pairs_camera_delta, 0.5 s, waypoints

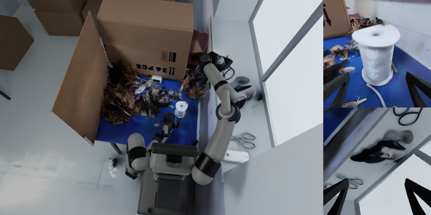R 345 -200 1093, 37 35 86, 68 -74 0, 89. L 108 64 1444, 56 -61 56, 81 52 -25, 89. Camera 1392, 1 -46 -89

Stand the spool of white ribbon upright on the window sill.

R: position x=+0 y=+0 z=+0 rotation rx=+0.0 ry=+0.0 rz=-0.1 | L: position x=+23 y=-26 z=+28 rotation rx=-0.4 ry=+0.6 rz=+0.3 grip=+1
